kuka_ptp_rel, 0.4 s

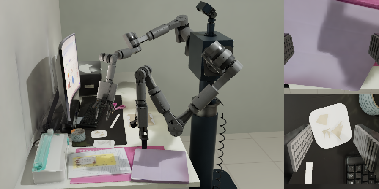R joints -13 100 46 -40 51 74 -27, 555 71 99, 23 20 -95, 96 -20 19, 51. L joints 44 93 -100 -107 -22 150 -29, 367 435 123, -4 0 -100, 2 -100 0, 81. Camera 512 1774 851, -10 -93 -34, -99 10 0

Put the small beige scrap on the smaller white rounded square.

R: PTP_REL {A1 -0.09, A2 -2.74, A3 -1.00, A4 -2.99, A5 1.89, A6 0.67, A7 1.68}
R: GRIP(51.2)
